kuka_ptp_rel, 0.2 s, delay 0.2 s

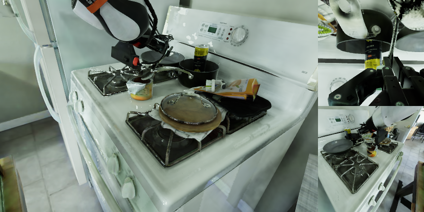R joints 35 10 -24 -118 -125 172 134, 674 165 150, 85 1 -53, -1 100 0, 12. Camera 230 -361 348, 53 66 -53, 79 -61 4

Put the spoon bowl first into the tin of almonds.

PTP_REL {A1 -0.01, A2 -0.88, A3 0.99, A4 -1.76, A5 -4.09, A6 -2.63, A7 4.25}
GRIP(0.0)
